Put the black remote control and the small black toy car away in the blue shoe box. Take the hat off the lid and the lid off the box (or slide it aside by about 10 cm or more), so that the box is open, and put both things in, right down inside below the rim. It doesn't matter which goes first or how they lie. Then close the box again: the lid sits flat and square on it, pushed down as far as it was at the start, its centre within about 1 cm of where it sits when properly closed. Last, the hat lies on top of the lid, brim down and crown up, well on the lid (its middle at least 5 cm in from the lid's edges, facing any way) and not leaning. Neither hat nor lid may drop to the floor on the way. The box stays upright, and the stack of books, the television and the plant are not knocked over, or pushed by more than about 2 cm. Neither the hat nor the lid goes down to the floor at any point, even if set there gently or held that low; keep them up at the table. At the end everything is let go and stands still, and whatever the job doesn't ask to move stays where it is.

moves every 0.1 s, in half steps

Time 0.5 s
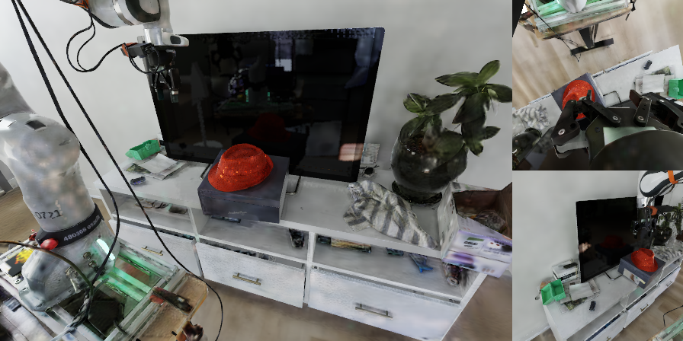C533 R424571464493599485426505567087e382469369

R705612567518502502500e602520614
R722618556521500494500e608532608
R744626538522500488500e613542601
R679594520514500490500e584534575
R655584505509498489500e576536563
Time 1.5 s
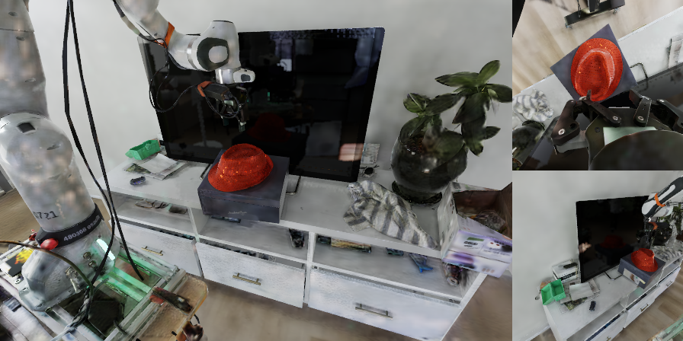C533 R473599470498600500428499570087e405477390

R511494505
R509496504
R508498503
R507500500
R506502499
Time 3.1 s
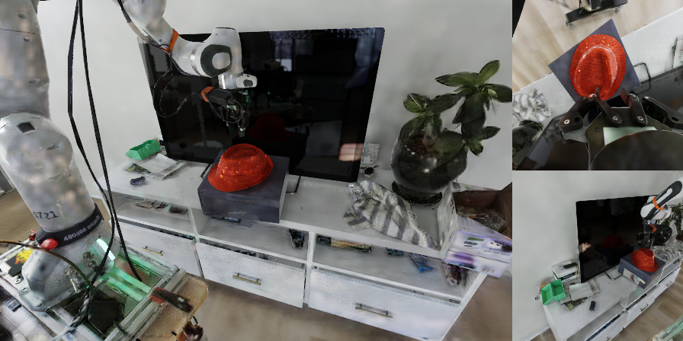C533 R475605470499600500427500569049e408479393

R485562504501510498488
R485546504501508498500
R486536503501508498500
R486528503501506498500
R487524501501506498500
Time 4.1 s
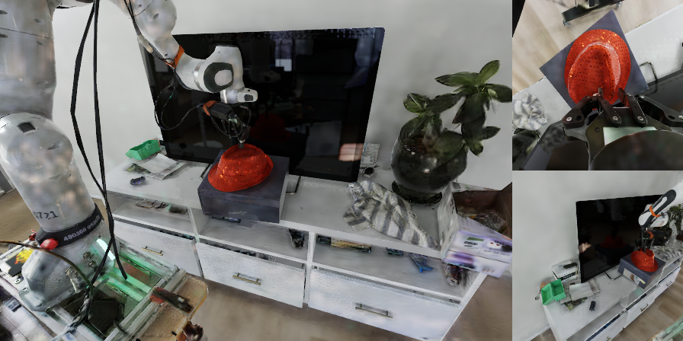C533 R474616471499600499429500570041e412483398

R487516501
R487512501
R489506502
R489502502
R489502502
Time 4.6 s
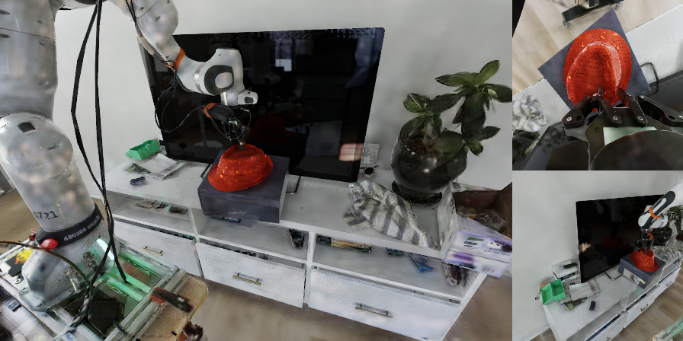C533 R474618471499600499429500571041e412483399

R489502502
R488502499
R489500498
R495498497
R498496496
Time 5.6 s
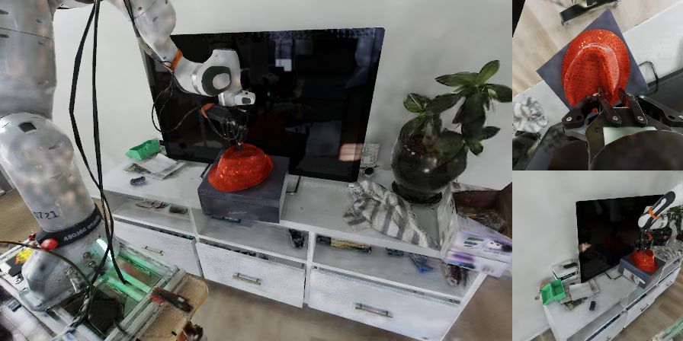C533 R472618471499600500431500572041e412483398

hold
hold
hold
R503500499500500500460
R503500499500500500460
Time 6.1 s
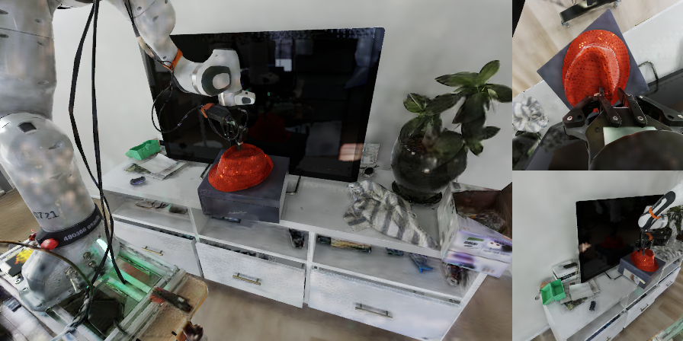C533 R472618471500600500431500572032e411483398

R502500501500500500462
R500500500500498500472
R499502502500498500481
R497510498499500502490
R494514498499500502495
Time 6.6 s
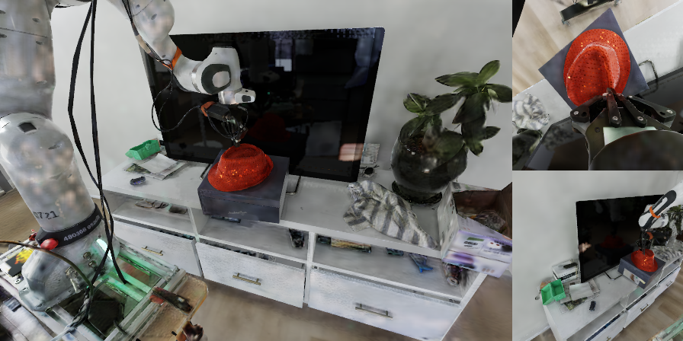C533 R473616471501600500430500572004e411482398

R496512499
R496512499
R496512499
R496512499
R497512501
R497512501
R497512501
R497492501
R496472499
R489452502
R482432502
R461412508
R442398512
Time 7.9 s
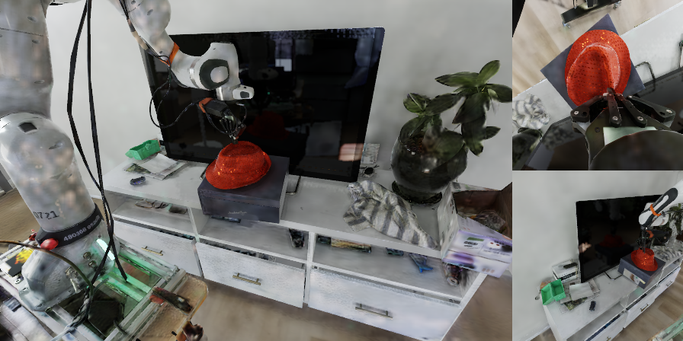C533 R471612471500600500430500572003e409480396

R426404513
R422416508
R430430504
R451446498
R461454498
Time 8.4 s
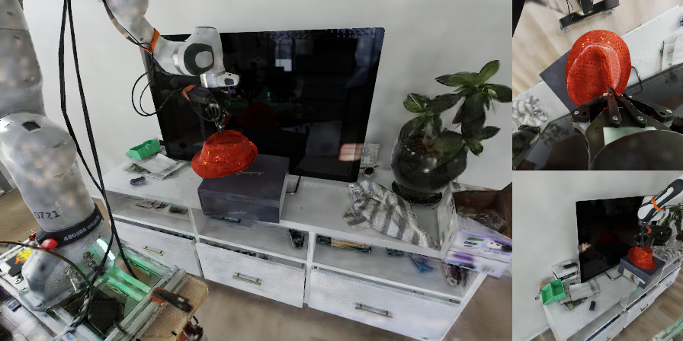C533 R459602474499600500430500571003e401476390

R469458496
R472460498
R476460501
R477460502
R477462502
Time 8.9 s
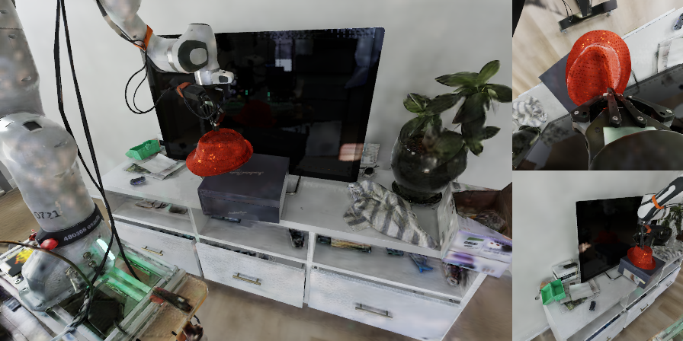C533 R454600474499600500430500572002e399475388

R477462502
R478462500
R483464501
R488466499
R494470498
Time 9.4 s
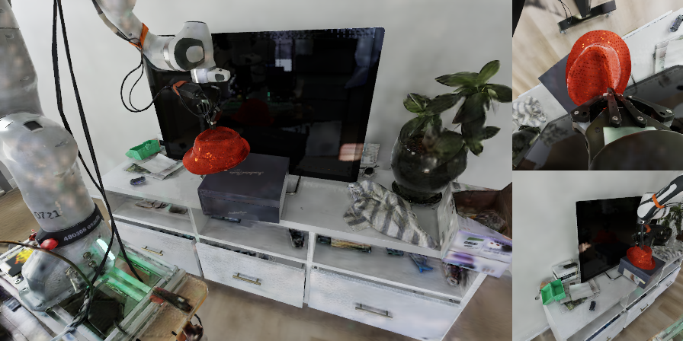C533 R452598474499600500430500572002e398474387

R496472499
R496472499
R497474501
R497480501
R500490500
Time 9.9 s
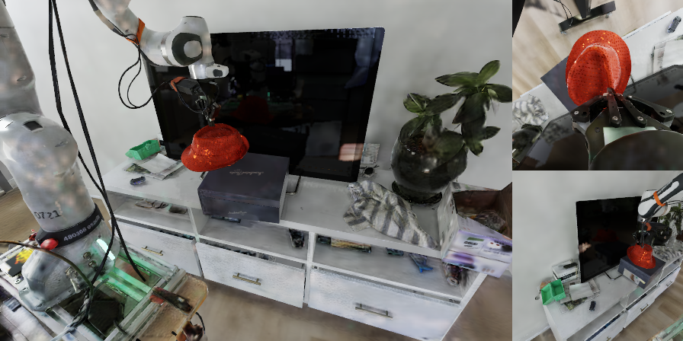C533 R451595474500600500430500572002e396473385

hold
R502504501
R502506501
R502506501
R502506501
R502506501
R503506502
R503504502
R502504504
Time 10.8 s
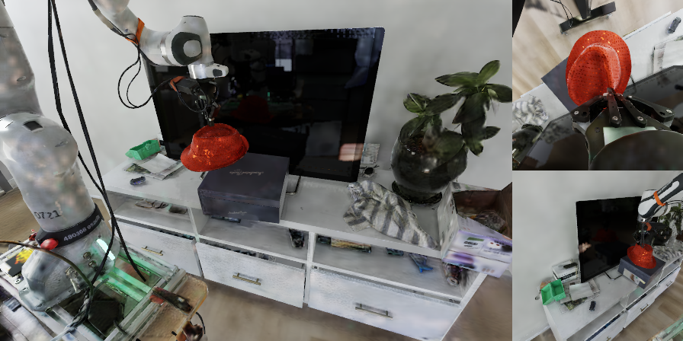C533 R451595474500600500430500572002e396473385

R502502504
R504500505
R504498505
R504498505
R504498505
R504498505
R504498505
R502500504
hold
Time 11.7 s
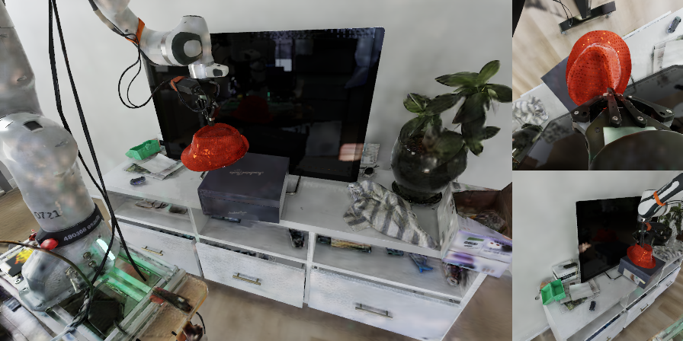C533 R451595474500600500430500572002e396473385

hold
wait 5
R472502510500490500497
R445504521500482500497
R437504523500480500497
R423506526502474501497
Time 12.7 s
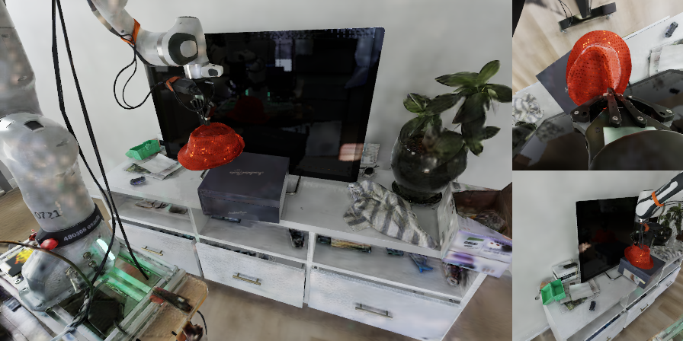C533 R445595478500600500426500568002e395473386

R418508522502470501497
R411510522500468500497
R432508512500474500497
R429508513500474500497
R426508513500472500497
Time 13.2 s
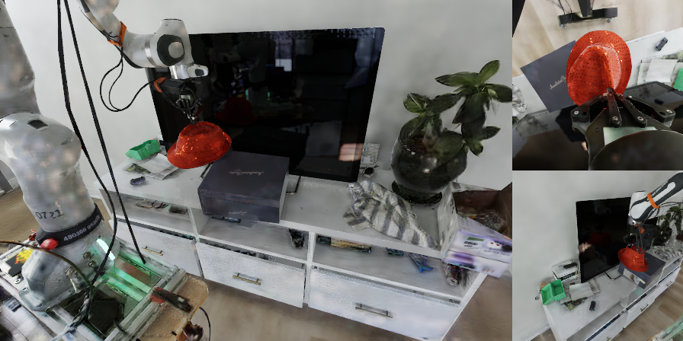C533 R431596484500600500417500555002e393473387

R417508517502468501497
R433508511502474501497
R430510511500474500497
R428510514500472500497
R417512519500468500497
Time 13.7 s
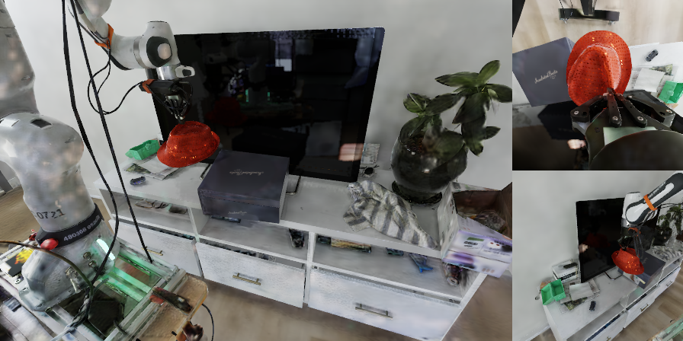C533 R417597488500600500409500542002e391473388

R433510513500474500497
R434514516500474500497
R432518519500472500497
R423524526499468502497
R438520521499474502497
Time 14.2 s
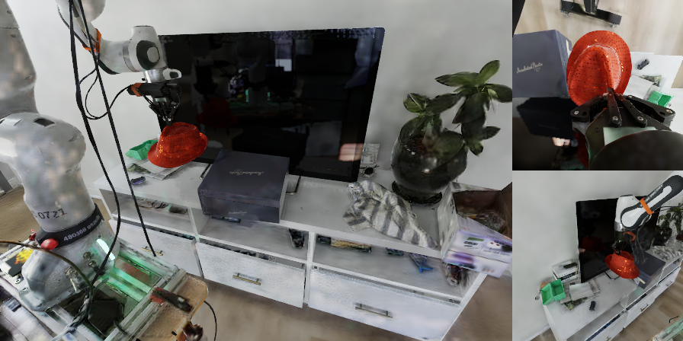C533 R403600492500600500404500527002e389474391

R438528524501476503497
R439536527501476503497
R431546528499474502497
R446538524499478502497
R450550522499480502497
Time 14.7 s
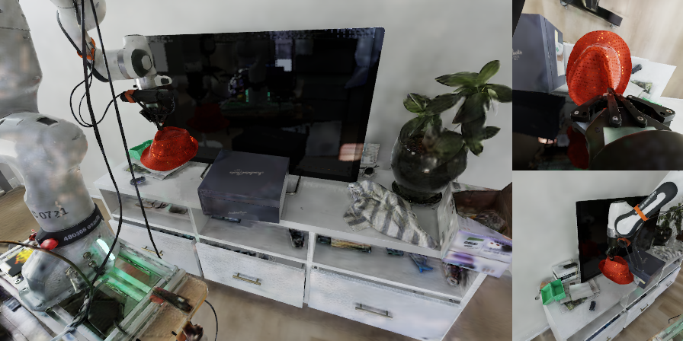C533 R392607496500600500401500515002e390477397

R458560520500484500497
R457574522500484500497
R466560516500488500497
R472568513499494502497
R481574511
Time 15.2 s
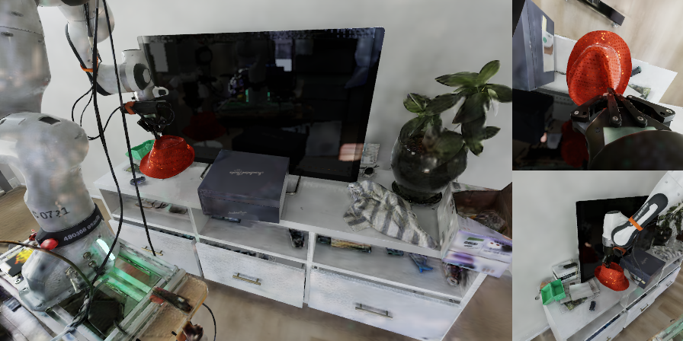C533 R385618499499600500400499507002e391482406

R483586511
R490568508
R490574508
R492578509
R492588509
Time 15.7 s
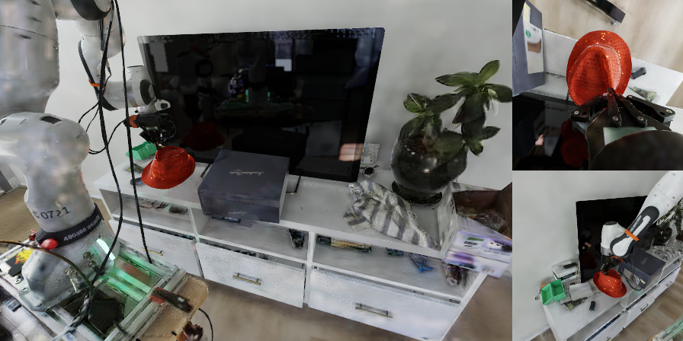C533 R383633500499600500400499507002e393489414

R493570507
R494568508
R498566511
R499562512
R499558512
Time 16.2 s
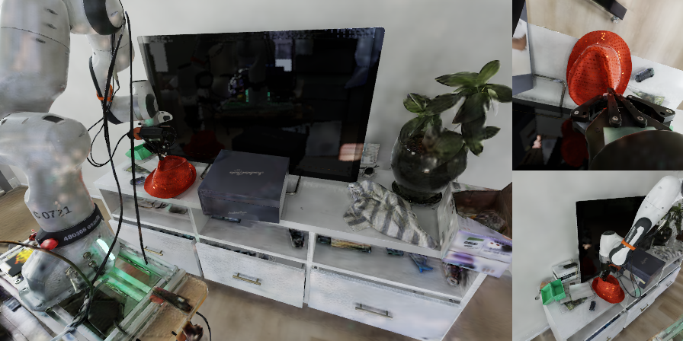C533 R382645501498600500400498507002e394496422

R499540509
R501522506
R503510502499498497539
R504508501499498497539
R504508501499498497536
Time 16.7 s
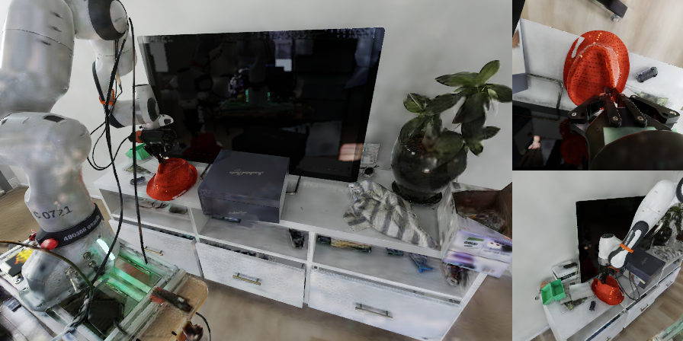C533 R381649502498600500400498507019e394499425

R506506499499500497527
R504504498499500497517
R501502498501500498509
hold
hold
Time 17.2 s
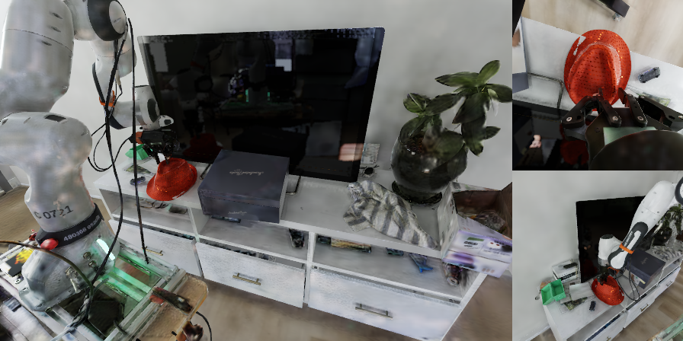C533 R382650502500600500400500506042e393499425

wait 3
R501498496
R499498497
R503462492500500500530
R506426492500500500530
R538396472500500500526
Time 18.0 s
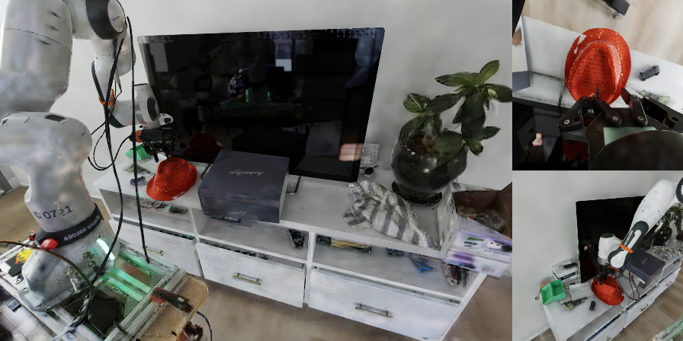C533 R382646503500600502400500507059e393497423

R567376446497500501517
R586376425494498501508
R593384415494496501500
R560418427493496503500
R525448445495496504500
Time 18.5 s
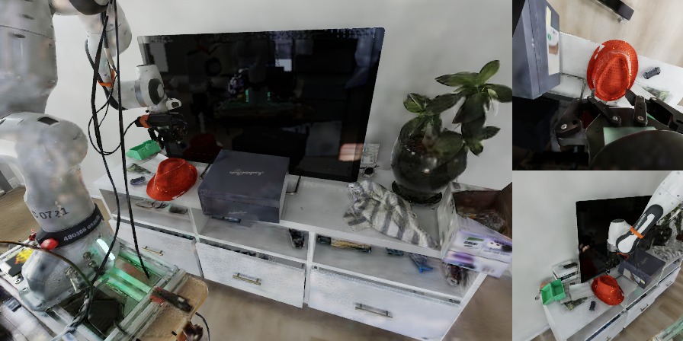C533 R398629497501600502400501508071e396486410

R497474462495496504500
R484486473495496504500
R487490479495496504500
R491490484495496504500
R496488488496496502500
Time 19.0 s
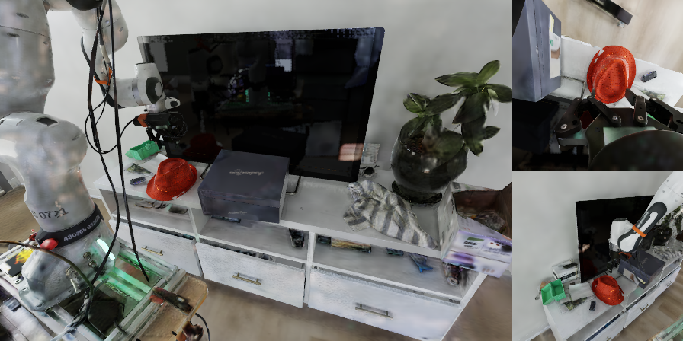C533 R397628493500600501400500507071e395483407

R501488491
R502492494
R501496496
hold
hold
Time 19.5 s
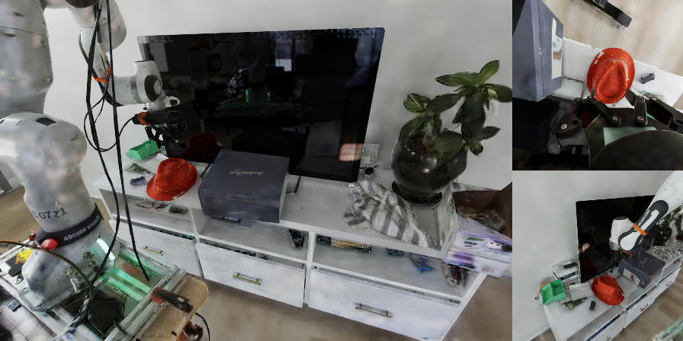C533 R397626492500600500400500506071e395482406

hold
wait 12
R511506498499502490500
R523508491498504477500
R538514482497508462500
R543516476496510452500
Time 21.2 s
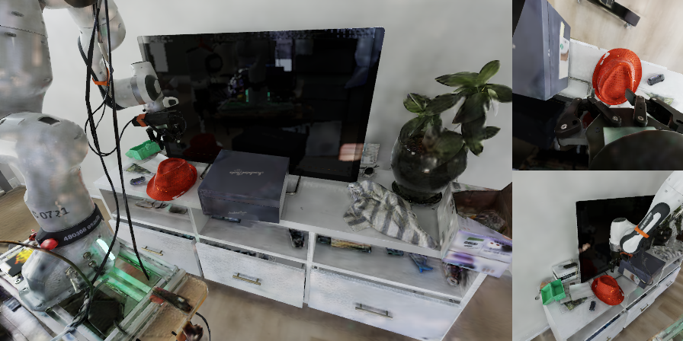C533 R401627491511599499401511507071e393483407

R545516472497510447500
R546516471497510447500
R550514471498510446500
R553514475498510446500
R555514479499510444500
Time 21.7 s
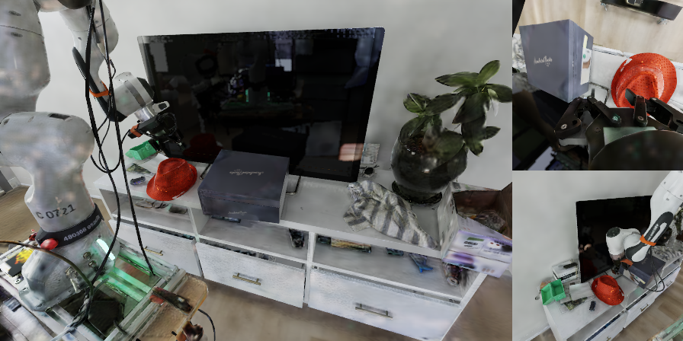C533 R409630484542590494410543511071e387484409

R554512483499508444500
R554514488499508444500
R554514491500508442500
R555516493500508442500
R554516495500506442500
